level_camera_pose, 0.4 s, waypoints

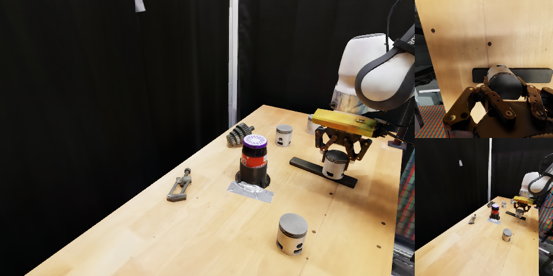R 362 420 596, 1 100 -1, -75 1 66, 58. Camera 475, -1 48 88, 100 3 0
R591605399501600499425501566058

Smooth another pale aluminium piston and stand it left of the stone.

R601606391503600498424503565017
